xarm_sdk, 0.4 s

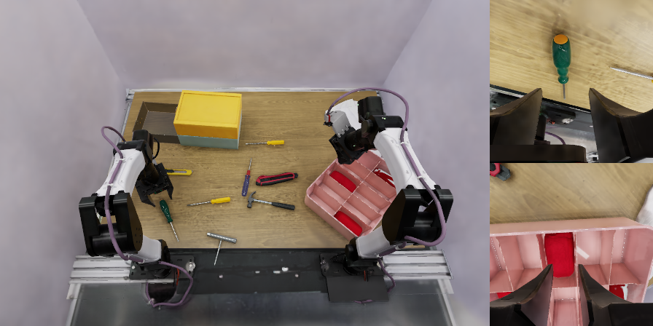R 320 -291 151, 33 24 -91, 69 -72 6, 28. L 209 318 80, 1 1 -100, 46 -89 0, 52. Camera -165 43 961, 50 -1 -87, -1 -100 0
right.set_servo_cartesian([319.5, -290.9, 151.4, 176.4, -24.1, 45.2])
right.set_gripper_position(276)
left.set_servo_cartesian([209.1, 317.8, 80.0, -179.8, -0.6, 27.4])
left.set_gripper_position(511)

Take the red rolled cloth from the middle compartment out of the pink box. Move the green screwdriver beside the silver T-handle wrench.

right.set_servo_cartesian([293.7, -309.4, 130.3, 180.4, -20.1, 44.7])
right.set_gripper_position(287)
left.set_servo_cartesian([209.0, 318.0, 82.0, -179.8, -1.2, 27.4])
left.set_gripper_position(518)
